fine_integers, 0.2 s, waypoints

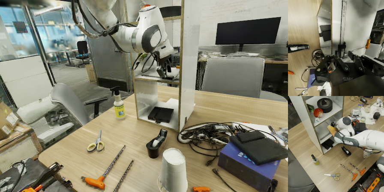R 808 -2 342, 48 1 -88, 88 3 48, 46. Camera 118 -332 563, 74 54 -41, 56 -83 -7
80802,-206,34241,19098,19789,4971,4601

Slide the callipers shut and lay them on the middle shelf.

78727,-205,37643,19097,19779,4943,4594
